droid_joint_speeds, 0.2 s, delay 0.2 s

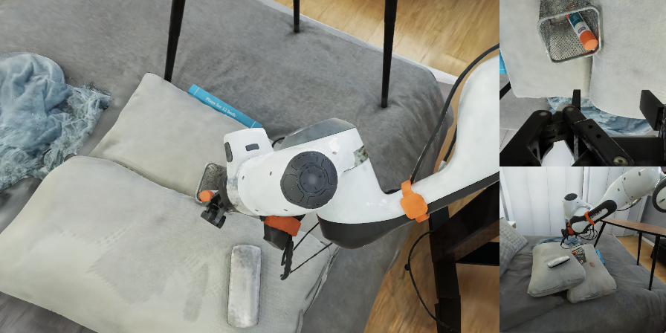R joints 28 46 -15 -77 -21 138 55, 804 171 -85, 42 -30 -86, 40 91 -12, 62. Camera 716 499 682, 3 -45 -89, -100 -8 0

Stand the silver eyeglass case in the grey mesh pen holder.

[-0.37, -0.05, 0.40, -0.09, 0.77, 0.00, 0.08, 0.00]
